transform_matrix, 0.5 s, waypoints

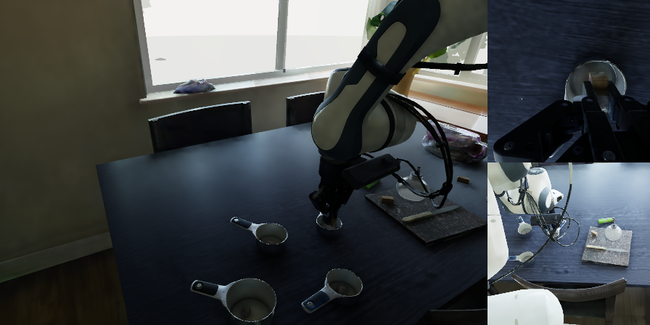R 607 56 40, 0 -1 -100, -9 100 -1, 15. Camera 186 513 483, 79 -42 -45, -47 -88 0
matrix: -0.996 -0.092 -0.003 0.607 -0.092 0.996 -0.008 0.056 0.003 -0.008 -1.000 0.040; gripper: 0.015

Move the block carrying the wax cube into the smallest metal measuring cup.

matrix: -0.996 -0.086 0.000 0.609 -0.086 0.996 0.002 0.055 0.000 0.002 -1.000 0.024; gripper: 0.000
